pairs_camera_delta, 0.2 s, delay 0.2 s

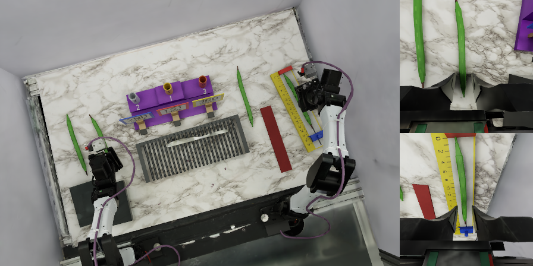R 407 -123 1299, -13 -24 96, 92 -39 3, 40. L -356 94 1322, -27 -58 77, 92 -38 3, 41. Camera 1342, 0 -11 -99

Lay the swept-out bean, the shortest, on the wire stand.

R: position x=-9 y=-7 z=+25 rotation rx=+1.1 ry=-1.6 rz=-1.0 grip=+1 | L: position x=+0 y=+0 z=+0 grip=+1
